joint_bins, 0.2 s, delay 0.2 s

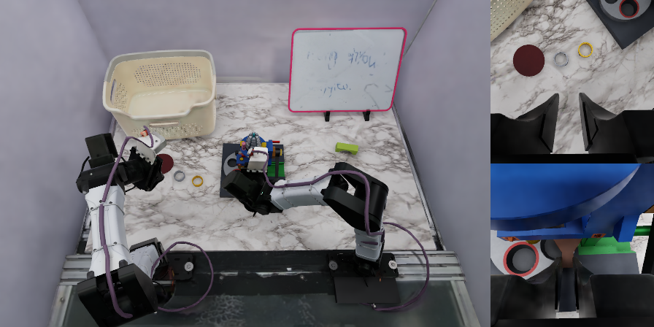R joints 65 111 60 -4 56 47, 288 8 50, 88 -7 -47, -6 -100 3, 15. L joints 17 55 49 -51 39 45, 235 298 175, 59 -45 -67, -61 -80 0, 29. Camera -168 55 940, 49 -1 -87, -1 -100 1

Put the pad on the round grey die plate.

127 128 128 128 127 128 0 128 128 128 128 128 128 80
